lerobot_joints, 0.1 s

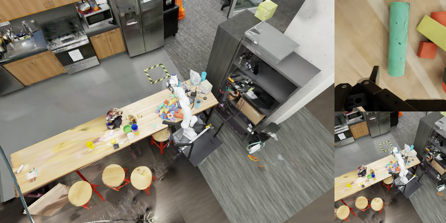R joints -5 17 -17 -96 11 102 -70, 567 -184 124, -15 14 -98, -67 71 20, 87. Camera -641 914 2639, 35 -29 -89, -63 -78 0
{"j1.pos": -5.1, "j2.pos": 17.4, "j3.pos": -17.4, "j4.pos": -95.7, "j5.pos": 11.3, "j6.pos": 101.7, "j7.pos": -69.5, "grip.pos": 100}

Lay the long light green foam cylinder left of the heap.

{"j1.pos": -6.3, "j2.pos": 19.8, "j3.pos": -17.3, "j4.pos": -91.5, "j5.pos": 12.5, "j6.pos": 98.5, "j7.pos": -71.0, "grip.pos": 100}
